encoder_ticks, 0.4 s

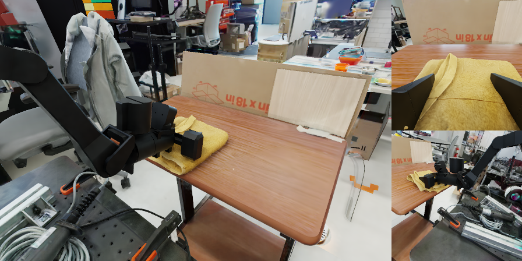R joints 1 131 58 57 -5 -1, 550 22 32, 95 10 -29, 10 -99 -1, 86. Camera 205 -332 341, 62 57 -53, 64 -76 -6
2055,3543,2702,2699,1988,2038,86

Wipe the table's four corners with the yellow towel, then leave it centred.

2015,3546,2705,2693,1963,2027,86
